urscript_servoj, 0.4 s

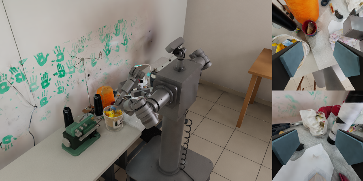R joints 134 -96 -10 55 -9 -95 -60, 510 -255 80, 76 -51 -40, -55 -84 2, 67. L joints -136 -115 161 -84 -19 107 -62, 424 12 234, 35 -13 -93, -33 -94 0, 56. Camera -546 1206 1314, 49 -67 -56, -81 -59 0
servoj([2.3417, -1.6829, -0.1689, 0.9635, -0.1580, -1.6602, -1.0476]) # right
rq_move(47) # right
servoj([-2.3786, -2.0141, 2.8109, -1.4592, -0.3339, 1.8704, -1.0857]) # left
rq_move(80) # left

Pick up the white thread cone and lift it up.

servoj([2.3589, -1.7759, -0.2423, 0.7349, 0.0298, -1.7688, -0.8564]) # right
rq_move(46) # right
servoj([-2.3781, -2.0087, 2.8066, -1.4541, -0.3403, 1.8688, -1.0769]) # left
rq_move(85) # left
